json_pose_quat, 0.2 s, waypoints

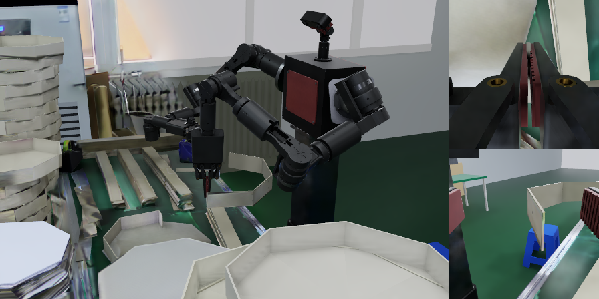R 331 -107 289, -53 85 0, 85 53 -1, 84. L 487 273 238, -4 -20 -98, -96 27 -1, 2. Camera 938 1678 920, -32 -88 -34, -94 34 0
{"right": {"position": [0.331, -0.107, 0.289], "rotation": [0.620, -0.344, -0.618, -0.341], "gripper": 0.084}, "left": {"position": [0.487, 0.273, 0.238], "rotation": [0.079, 0.598, -0.794, 0.069], "gripper": 0.002}}

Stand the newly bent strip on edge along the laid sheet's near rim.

{"right": {"position": [0.332, -0.115, 0.293], "rotation": [0.618, -0.348, -0.616, -0.343], "gripper": 0.085}, "left": {"position": [0.487, 0.273, 0.239], "rotation": [0.080, 0.600, -0.793, 0.069], "gripper": 0.000}}
